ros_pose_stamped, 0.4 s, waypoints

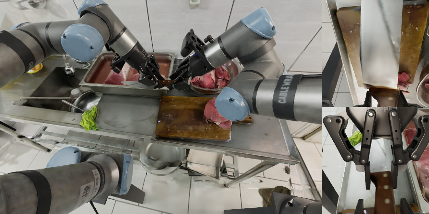R 346 99 521, 0 73 -69, 100 0 0, 49. L 346 144 515, 0 -53 -85, 100 0 -1, 34. Camera -51 21 919, 56 19 -81, 20 -98 -10
right_pose: {position: {x: 0.3455, y: 0.0994, z: 0.5214}, orientation: {x: -0.650, y: -0.649, z: -0.280, w: 0.281}}
right_gripper: {position: 0.0494}
left_pose: {position: {x: 0.3457, y: 0.1442, z: 0.5149}, orientation: {x: 0.679, y: 0.681, z: -0.196, w: 0.193}}
left_gripper: {position: 0.0345}

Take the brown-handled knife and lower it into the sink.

right_pose: {position: {x: 0.3475, y: 0.0823, z: 0.5361}, orientation: {x: -0.650, y: -0.649, z: -0.279, w: 0.281}}
right_gripper: {position: 0.0514}
left_pose: {position: {x: 0.3458, y: 0.1445, z: 0.5150}, orientation: {x: 0.679, y: 0.680, z: -0.196, w: 0.193}}
left_gripper: {position: 0.0003}
